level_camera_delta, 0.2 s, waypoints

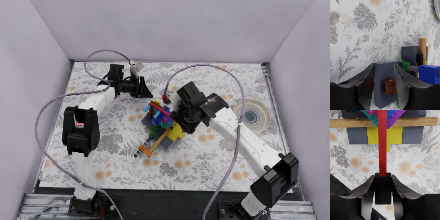R 79 733 303, -31 92 23, 63 2 77, 26. L -81 822 506, 81 51 29, 58 -65 -49, 32. Camera 909, 0 89 46, 100 0 0

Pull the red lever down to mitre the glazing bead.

R503499500500498497474 L500500500500500500501
